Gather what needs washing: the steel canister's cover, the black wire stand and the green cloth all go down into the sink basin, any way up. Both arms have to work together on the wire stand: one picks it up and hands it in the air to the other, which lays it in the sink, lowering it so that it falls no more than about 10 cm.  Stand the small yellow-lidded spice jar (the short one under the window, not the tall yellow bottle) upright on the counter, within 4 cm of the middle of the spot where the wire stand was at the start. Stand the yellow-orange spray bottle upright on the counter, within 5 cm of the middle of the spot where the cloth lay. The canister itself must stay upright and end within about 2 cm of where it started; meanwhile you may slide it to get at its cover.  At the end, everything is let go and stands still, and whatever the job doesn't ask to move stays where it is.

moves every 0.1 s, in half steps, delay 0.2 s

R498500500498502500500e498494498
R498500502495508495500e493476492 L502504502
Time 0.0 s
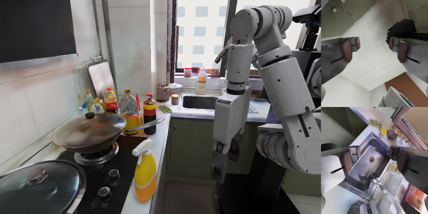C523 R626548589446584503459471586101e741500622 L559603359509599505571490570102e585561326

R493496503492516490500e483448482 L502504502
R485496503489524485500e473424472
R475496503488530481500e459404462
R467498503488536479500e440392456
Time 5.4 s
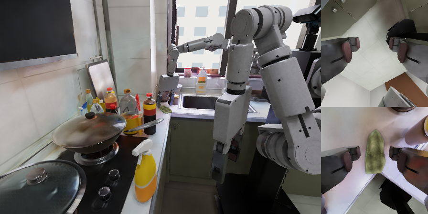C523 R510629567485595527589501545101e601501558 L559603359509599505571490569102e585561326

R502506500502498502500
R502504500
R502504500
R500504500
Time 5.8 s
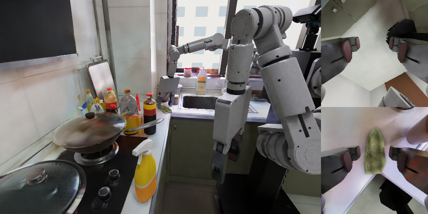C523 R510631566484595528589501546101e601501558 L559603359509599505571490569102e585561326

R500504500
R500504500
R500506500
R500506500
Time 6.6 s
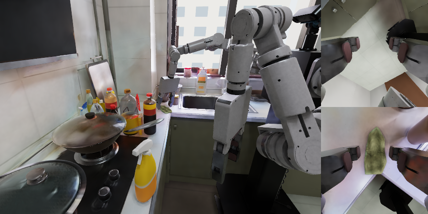C523 R510632566484595528589502546101e601501558 L559603359509599505571490569102e585561326

R500506500
R500506500
hold
R500504500
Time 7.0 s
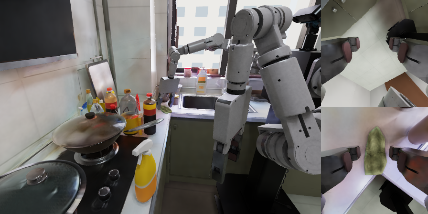C523 R510632566484595528589502546101e601501558 L559603359509599505571490569102e585561326

R500504500
R502506500
R500506500
hold
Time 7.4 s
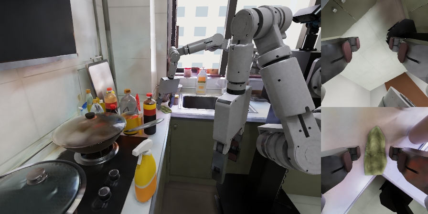C523 R510633566483595528589502546101e601502558 L559603359509599505571490569102e585561326

R500504500
R500504500
R500504500
R500506500
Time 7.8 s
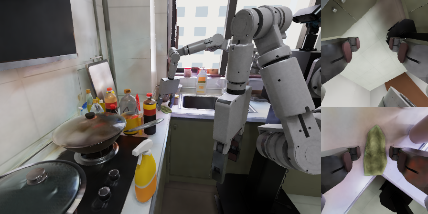C523 R510634566484595528589502546101e601502558 L559603359509599505571490569102e585561326

R500504500
R500500500
hold
hold
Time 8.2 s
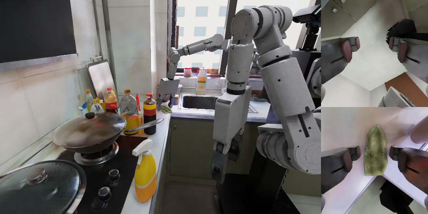C523 R509634566483595528589502546101e601502558 L559603359509599505571490569102e585561326

R502498498
R502496498
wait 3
R500500500500500500469
R500500500500500500469
hold
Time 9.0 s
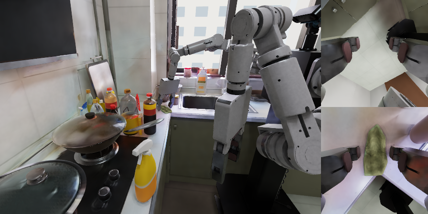C523 R510634566483595528589502546088e601502558 L559603359509599505571490569102e585561326

hold
hold
hold
hold
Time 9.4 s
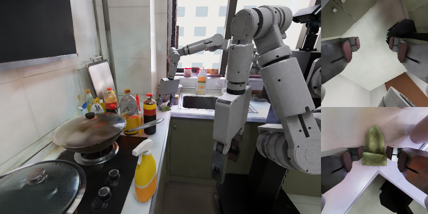C523 R510634566483595528589502546071e601502558 L559603359509599505571490569102e585561326

hold
R500502500500500500482
R500502500500500500482
R500502500500500500483
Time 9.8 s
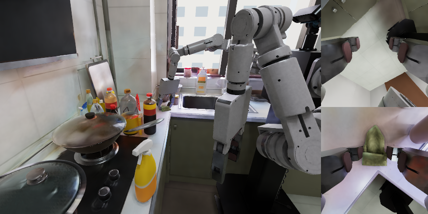C523 R510634566483595528589502546066e601502558 L559603359509599505571490569102e585561326

R500504500500500500493
R500506500500500500482
R500504500
R508514502500500498492
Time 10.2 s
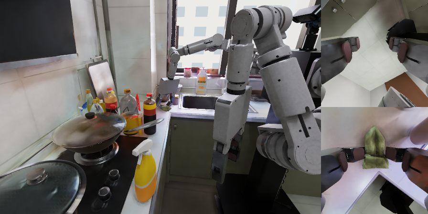C523 R508633566482594528589503546028e601502558 L559603359509599505571490569102e585561326

R510510500e498506502
R506506499
R500502500498500500510
hold
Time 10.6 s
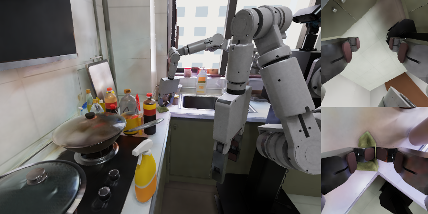C523 R509634567483594529588502547011e601502558 L559603359509599505571490569102e585561326

hold
hold
hold
hold
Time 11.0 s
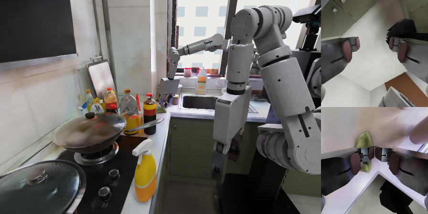C523 R509634566483595528589502546016e601502558 L559603359509599505571490569102e585561326

hold
hold
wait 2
R500474500
R500450500
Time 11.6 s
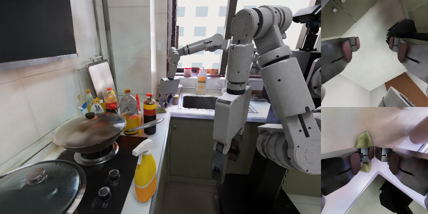C523 R510634566483595528589502546016e601502558 L559603359509599505571490569102e585561326

R498438498
R499440496
R496464491502486498540
R490488488505472497540
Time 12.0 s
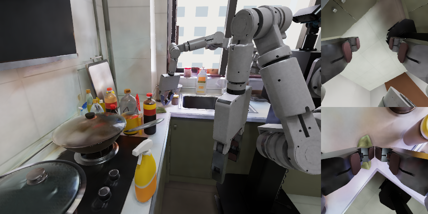C523 R510625566484595528589501546016e603498558 L559603359509599505571490569102e585561326

R491494486503466497540
R493498486503466497529
R493496486503468497511
R495498487503468497500
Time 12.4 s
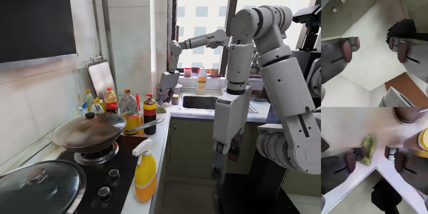C523 R509622564481594527577498564079e604495558 L559603359509599505571490569102e585561326

R492496488503468497500
R492496488503466497500
R491498486503466497500
R493498486503468497500
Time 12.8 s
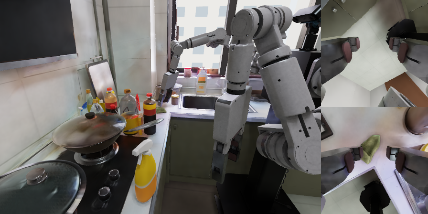C523 R507621561477594524558494581085e605493561 L559603359509599505571490569102e585561326

R493498486503468497500
R492498488503468497500
R495498493502482498500
R497498493502484498500
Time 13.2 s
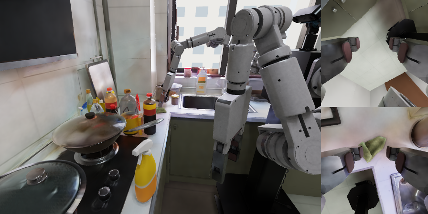C523 R505621559474595520536490593085e606491563 L559603359509599505571490569102e585561326

R496498491503478497500
R495498493500480498500
R493500492500482498500
R495498493502482498500
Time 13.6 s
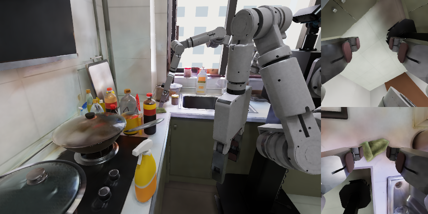C523 R504620557473595517521488597085e606491565 L559603359509599505571490569102e585561326

R495498493502482498500
R497498493500484498500
R495498495500488498500
R497500495500488498500
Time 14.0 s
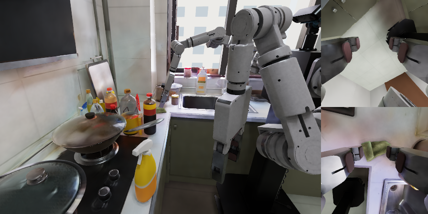C523 R503620556472595515507486599085e606491567 L559603359509599505571490569102e585561326

R497500495500488498500
R497498495502490500500
R497500495502490500500
R498498498500490498500
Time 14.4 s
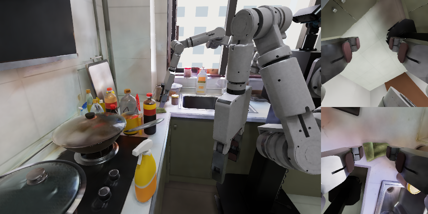C523 R502620555472595513498486599085e606492568 L559603359509599505571490569102e585561326

R499498496500490498500
R497500495500490498500
R497500495500490498500
R497500497502490500500
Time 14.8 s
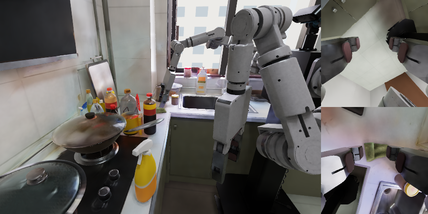C523 R502619554471595512490485598085e606492569 L559603359509599505571490569102e585561326

R499500496502490500500
R499500496500490498500
R497498497500492498500
hold
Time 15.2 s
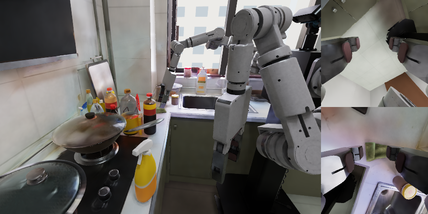C523 R501619553471595511482484597085e606492569 L559603359509599505571490569102e585561326

hold
hold
hold
R502502500500500500492
